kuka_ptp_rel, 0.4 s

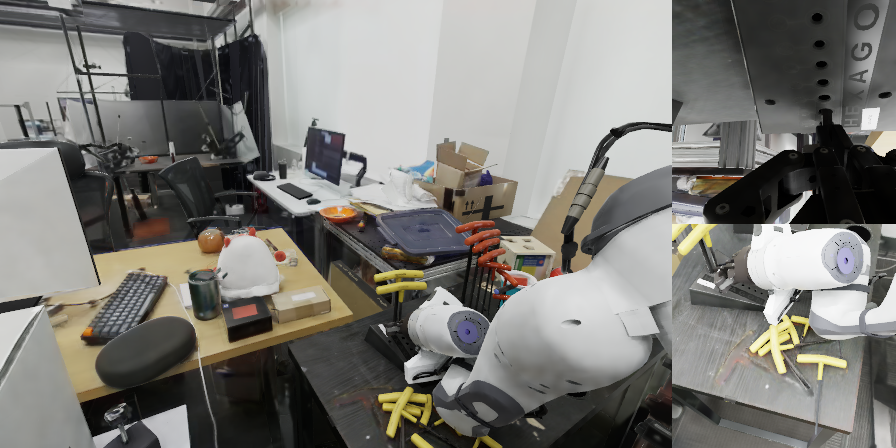R joints 55 95 -40 -99 46 201 43, 674 13 66, 70 -41 -59, 50 87 -1, 7. Camera 251 595 618, 71 -60 -36, -64 -77 1

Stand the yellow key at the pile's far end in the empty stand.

PTP_REL {A1 0.20, A2 0.15, A3 -0.30, A4 -0.13, A5 -0.60, A6 -0.13, A7 0.89}
GRIP(0.1)
